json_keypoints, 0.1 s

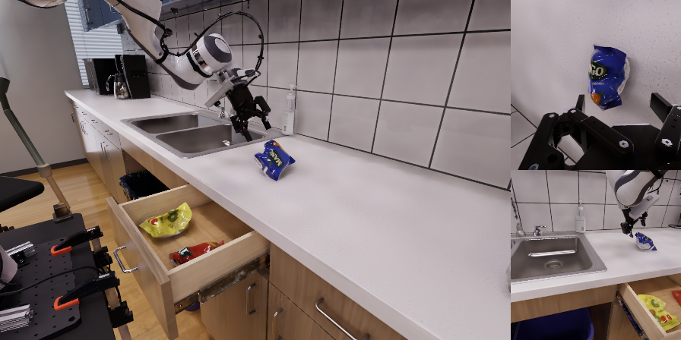R 712 55 107, 15 -56 -82, -22 79 -58, 87. Camera 193 -618 339, 55 74 -38, 80 -60 1
{"arm": {"points": [693.9, 121.6, 205.4, 723.4, 12.5, 138.5, 700.2, 96.8, 76.5]}}

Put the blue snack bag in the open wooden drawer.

{"arm": {"points": [698.0, 108.0, 190.8, 723.6, -1.5, 122.9, 703.2, 84.1, 61.7]}}
